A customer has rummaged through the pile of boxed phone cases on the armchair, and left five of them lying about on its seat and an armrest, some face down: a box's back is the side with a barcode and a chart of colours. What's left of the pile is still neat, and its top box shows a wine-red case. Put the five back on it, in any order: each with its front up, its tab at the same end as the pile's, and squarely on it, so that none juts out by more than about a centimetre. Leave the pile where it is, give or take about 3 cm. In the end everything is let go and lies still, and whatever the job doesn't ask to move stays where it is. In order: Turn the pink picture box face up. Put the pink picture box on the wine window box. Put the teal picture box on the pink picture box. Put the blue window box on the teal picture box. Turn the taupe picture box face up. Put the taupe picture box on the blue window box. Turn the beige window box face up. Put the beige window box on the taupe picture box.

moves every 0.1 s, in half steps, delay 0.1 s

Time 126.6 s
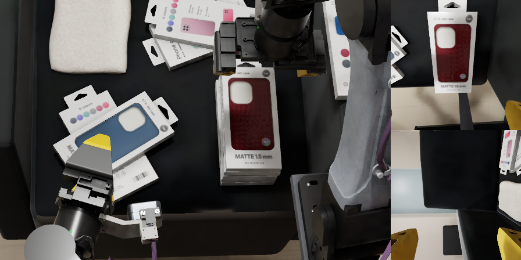C567 R495750347527505596501600494068 L549756380500600502600500503093

R510514508510500501500 L511526489494500500500
R510514508508500500500 L507524484492498500500
R510514504 L505518482492498500500
R508510504 L505514484492498500500
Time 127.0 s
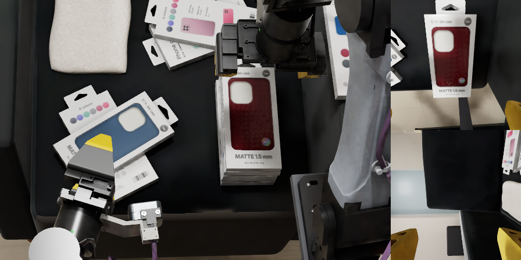C567 R496751348527502596500600498068 L549758381500600503600500503093

R508506504 L505510484492500500500
R508506502 L505510482492500500500
R508510502 L507510482492500500500
R508510502 L505510482492500500500
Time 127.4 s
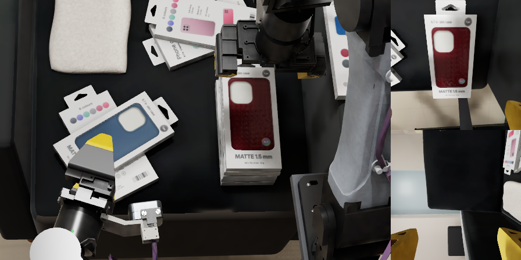C567 R496751348527502596500600498068 L549759381500600502600500503093

R506508502 L505506486494500500500
L503502490
R498496500 L500500492
R496494500 L500500494
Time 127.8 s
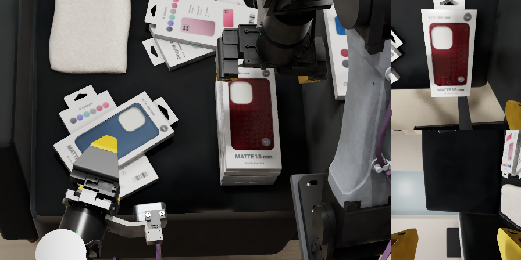C567 R497752348528501596501600498068 L550760380500600501600500503093

R496496500 L500500494
R496498500 L500500494
R496498500 L500500494
L500500494
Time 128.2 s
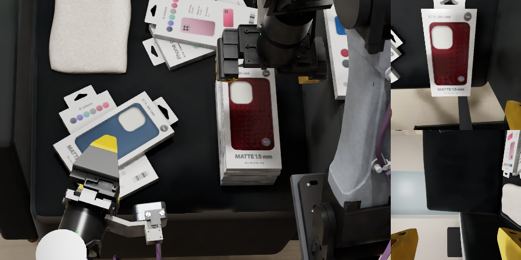C567 R497752348528501596501600499068 L550760379500600500600500503093

L500500496
hold
hold
hold
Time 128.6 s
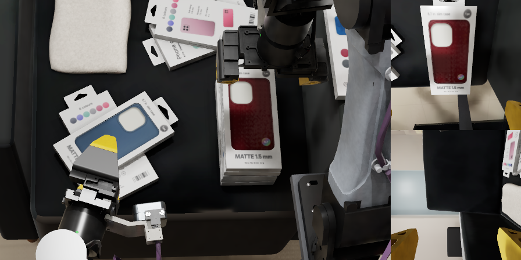C567 R497752348527501596501600499068 L550760379500600499600500503093

hold
L493502516
L484502531
L473514557
L464522584
L462522580506500502500
L458526574506492500500
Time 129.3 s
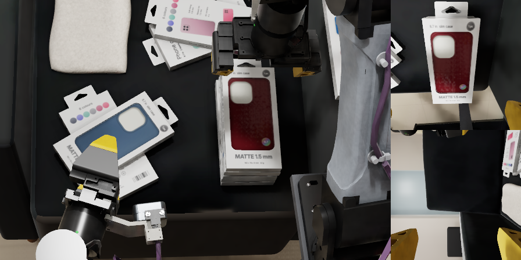C567 R497752348527501596501600499068 L549763384501600497600499503093

L456528572504486500500
L458528572506482498500
L458530578508472498500
L458532576508462496500
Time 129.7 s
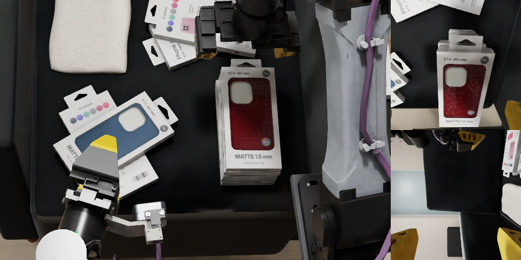C567 R497752348527501596501600499068 L543770395500600498600500509093

L467522562508466496500
L467524562508462496500
L467526566508456494500
L471522565510464495500
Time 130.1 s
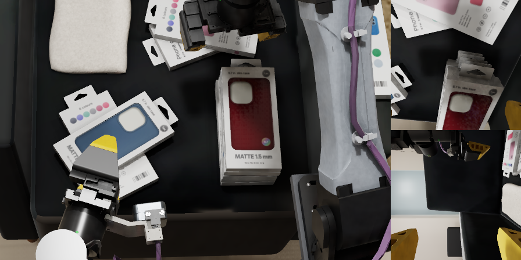C567 R497752348527501596501600499068 L539774401500600499598500522093

L471522561510464495500
L475518553508466494500
L475520561510466495500
L480514549510472495500
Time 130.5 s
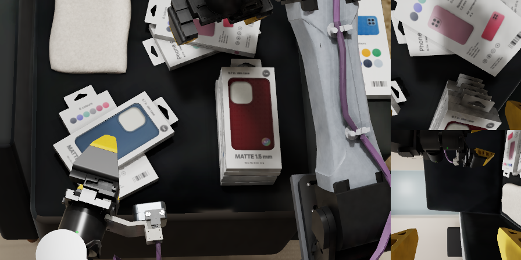C567 R497752348527501596501600499068 L535780410499600502592500540093

L482510541508476494500
L482508537508482494500
L482508539508484494500
L484506535508488494500
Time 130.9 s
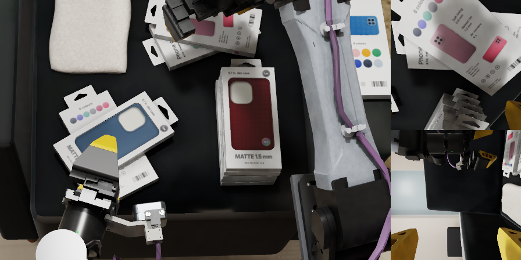C567 R497752348527501596501600499068 L533783414499600503588499548093

L484504533506488494500
L484504533506490494500
L484504533506490494500
L487504529506492494500
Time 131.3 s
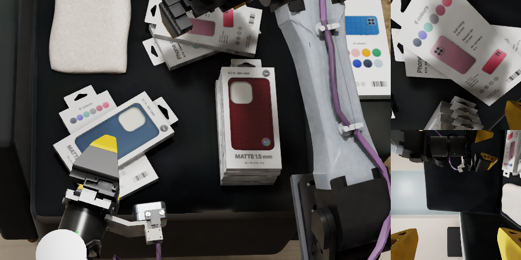C567 R497752348527501596501600499068 L531784417499600504586499551093

L489502521506446492500
L491498520507400488500
L491496518507362486500
L491496518507344484500
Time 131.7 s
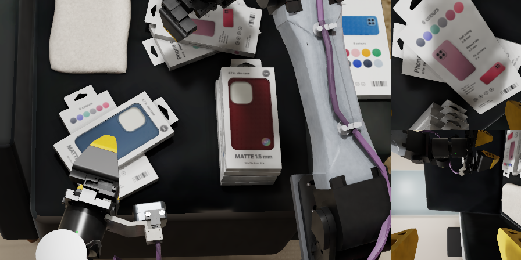C567 R497752348527501596501600499068 L531785418499600504570498571093

L491496518507382488500
L491496518506424490500
L491496518506460492500
L491496518506478494500
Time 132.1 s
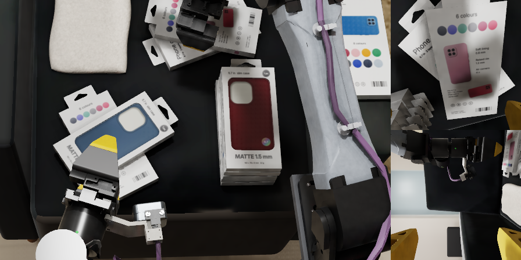C567 R497752348527501596501600499068 L531785418500600504525496597093

L491496518506486496500
L489496517506490496500
L491498516506494496500
L494498510
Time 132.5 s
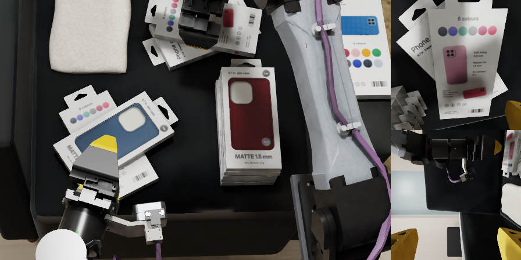C567 R497752348527501596501600499068 L531785419501600505518495598093

L500500504
L502502504
L502502504
L500500504
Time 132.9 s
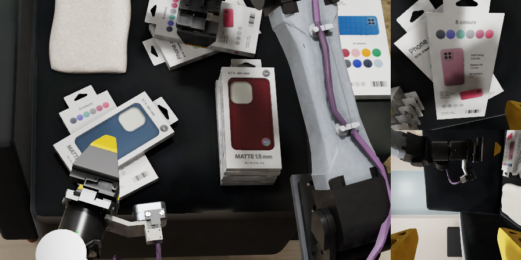C567 R497752348527501596501600499068 L530785420502600506516494598093

hold
L500498504
L500498504
L500498504
L500498504
L500498504
L506514504
L512530507
L518548507
L520554505
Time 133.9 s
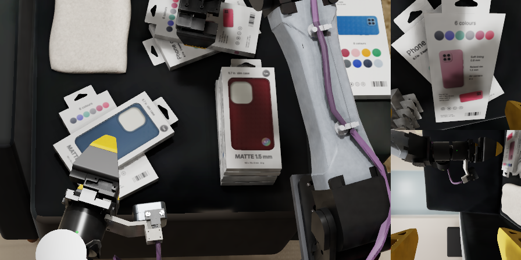C567 R497752348527501596501600499068 L530786420502600506516493598093

L524550507
L521536513
L515526519506500504500
L509520518506500504500
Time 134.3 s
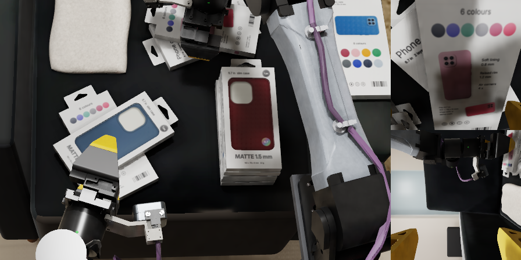C567 R497752348527501596501600499068 L533795420503600505518495598093

L507520514
L507520512
L508518508
L507516510
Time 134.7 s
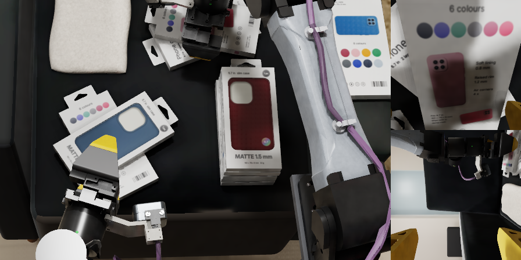C567 R497752348527501596501600499068 L533797421502600506518493598093

L507516512
L507514510
L508510504
L508508500
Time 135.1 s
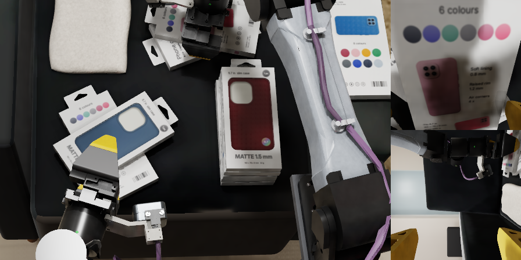C567 R497752348527501596501600499068 L534799423502600507518492598093

L508506502
L508506502
L506504500
hold
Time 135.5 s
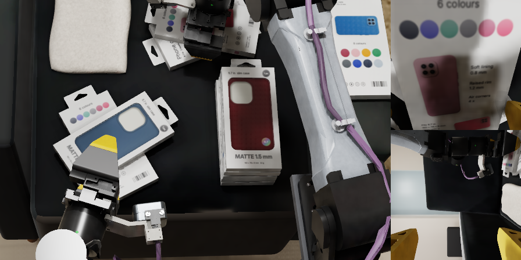C567 R497752348527501596501600499068 L535800423502600507518493598093

hold
L496502500
L496502498
L496500498
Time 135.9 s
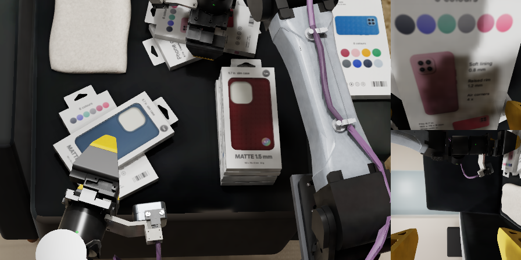C567 R497752348527501596501600499068 L535800423502600507518492598093

L496502498
L496502496
L498500496
L498500496
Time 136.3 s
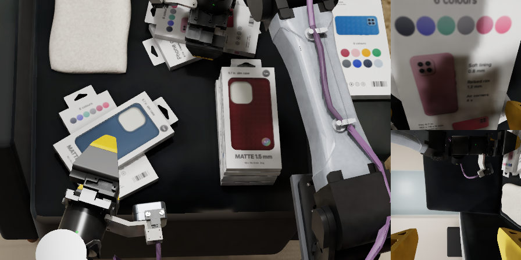C567 R497752348527501596501600499068 L535800423502600508518492598093

hold
L500502504
L501504510
L503504514
L503502512
L506498506
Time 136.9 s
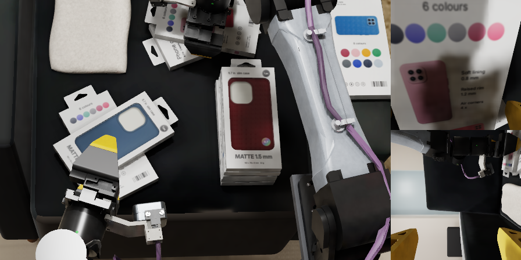C567 R497752348527501596501600499068 L534801425501600509518491598093

L508500500494500498500
L510504499494500498500
L510508497
L510508497
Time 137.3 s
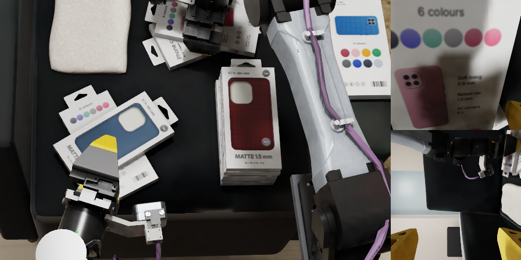C567 R497752348527501596501600499068 L534802426501600509517491598093

L510504495
L508500496
L508498496
L508498496
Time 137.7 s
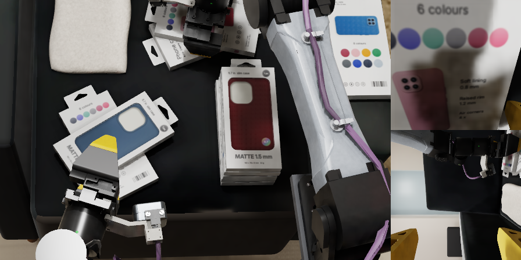C567 R497752348527501596501600499068 L534803426501600509517491598093

L508498496
L508498496
L506498496
L504500496
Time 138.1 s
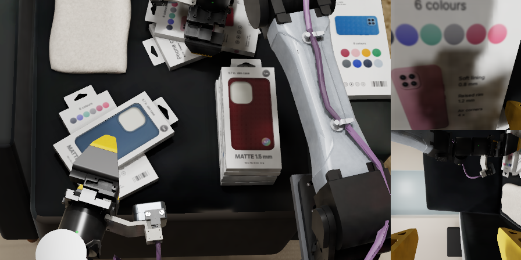C567 R497752348527501596501600499068 L534803426501600508517492598093

L502500496
hold
hold
hold
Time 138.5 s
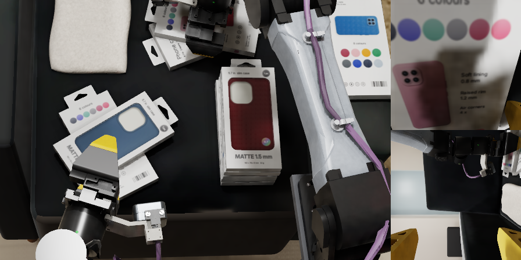C567 R497752348527501596501600499068 L535803425501600507517493598093

hold
L500500500500500500493
L500500500500500500493
L500500500500500500486
L500500500500500500486
L500500500500500500493
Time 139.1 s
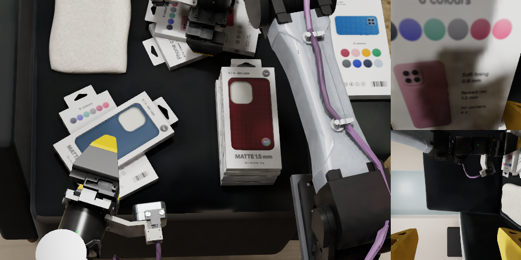C567 R497752348527501596501600499068 L535803425501600507517493598088

L500500500500500500493
L500482500500500500493
L500464500
L500434500
L498404498
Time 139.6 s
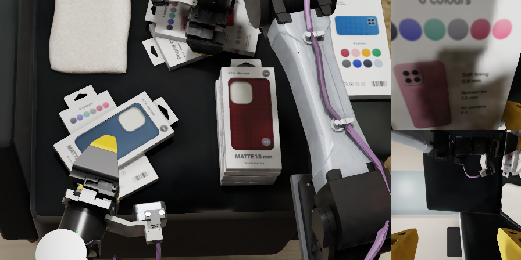C567 R497752348527501596501600499068 L535802425502600506517494598088

L496392508
L489372523508500500490
L485362527512500503490
L485360517510500503490
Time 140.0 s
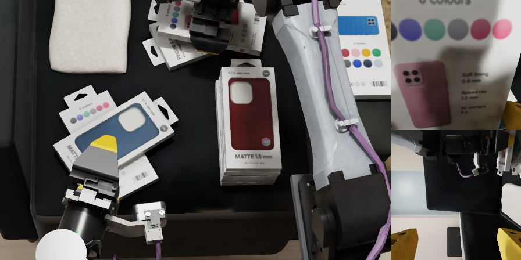C567 R497752348527501596501600499068 L536793422502600503517497598088

L487390511508502500490
L484396505506502500490
L482396493
L479382479
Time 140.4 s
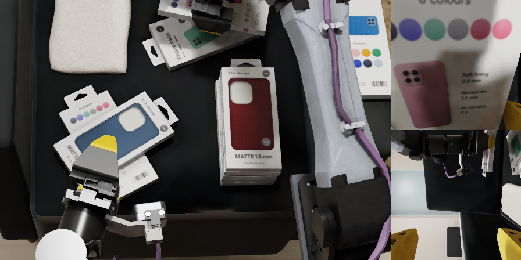C567 R497752348527501596501600499068 L535782424502600506517494598088

L476396491506504500490
L466392490508516500490
L463396480508530498490
L469410470504532498490
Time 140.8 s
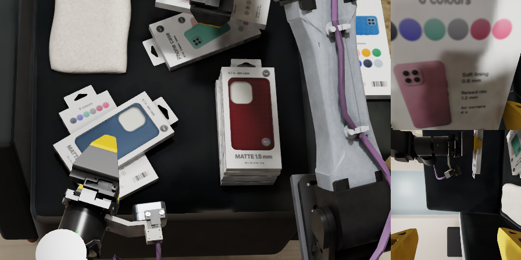C567 R497752348527501596501600499068 L533770420502600504520495598088

L462410462504540498490
L460412458504548496490
L457422442504554494490
L449430433504558494490
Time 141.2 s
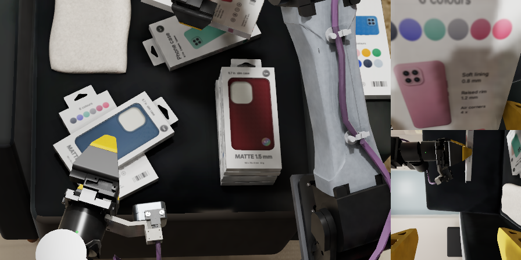C567 R497752348527501596501600499068 L528763413504600502536497593088

L448444427504560494490
L449452429504562496490
L453458430506564496490
L455458432506564496490
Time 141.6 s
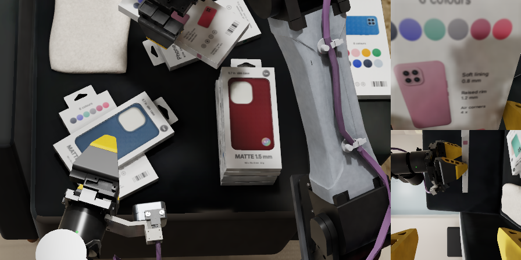C567 R497752348527501596501600499068 L520760401507600498558498582087

L451458431506564496490
L449458431508564498490
L452460425508554498490
L454462424508544500490
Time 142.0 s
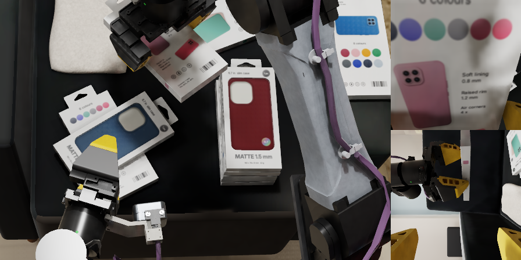C567 R497752348527501596501600499068 L513759389510599494577496564087

L464462452512578501490
L473464481518616501490
L482464503524648501490
L488466507526662499490
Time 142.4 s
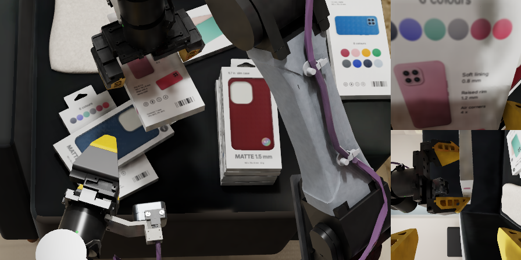C567 R497752348527501596501600499068 L509759380512599492594491533087

L482466493522622501490
L475466477518578503490
L470466454514542505490
L459466444514522507490
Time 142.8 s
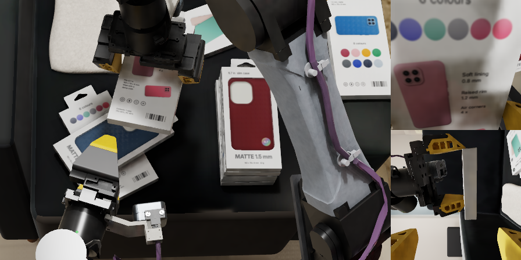C567 R497752348527501596501600499068 L510758378513599492597486479087

L462466458512514509490
L464468466511510511490
L469470474511510511490
L473470471512508509490
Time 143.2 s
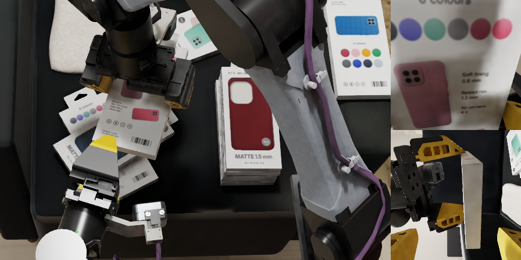C567 R497752348527501596501600499068 L506758370513599492596485475087

L473472479512506509490
R500500500500500500493 L473472483511506511490
R500500500500500500493 L477472487511506511490
R500500500500500500486 L477472487510504508490
